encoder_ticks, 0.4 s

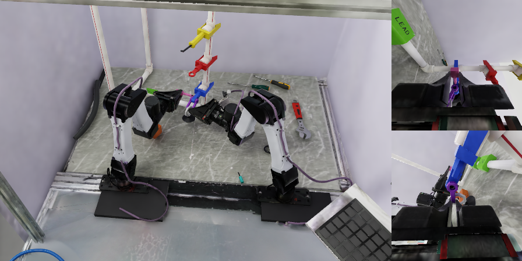R joints 41 119 41 82 -15 65, 316 72 132, 56 83 7, 39 -19 -90, 10. L joints -19 101 22 79 -3 -87, 391 139 156, 96 -28 1, -2 -4 100, 20. Camera -740 -45 1165, 67 7 -74, 9 -100 -1
2518,3402,2509,2981,1879,2792,10,1828,3201,2303,2945,2009,1056,20

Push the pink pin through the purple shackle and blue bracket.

2516,3400,2512,2974,1872,2791,0,1823,3201,2302,2945,2003,1056,0
